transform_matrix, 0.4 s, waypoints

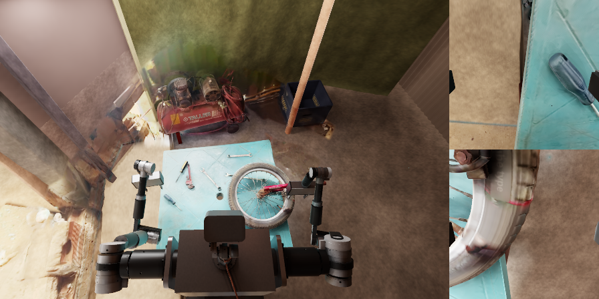R 395 -418 127, -1 1 -100, 1 -100 -1, 82. L 463 408 112, 1 -3 -100, 16 -99 3, 82. Camera -130 6 1438, 55 -1 -84, -1 -100 0
right matrix: 1.000 0.005 -0.010 0.395 0.006 -1.000 0.008 -0.418 -0.010 -0.008 -1.000 0.127; gripper: 0.082
left matrix: 0.987 0.159 0.014 0.463 0.159 -0.987 -0.027 0.408 0.010 0.029 -1.000 0.112; gripper: 0.082

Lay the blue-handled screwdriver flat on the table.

right matrix: 1.000 0.006 -0.011 0.395 0.006 -1.000 0.009 -0.418 -0.011 -0.009 -1.000 0.127
left matrix: 0.780 0.612 0.129 0.445 0.625 -0.772 -0.119 0.358 0.027 0.174 -0.984 0.085
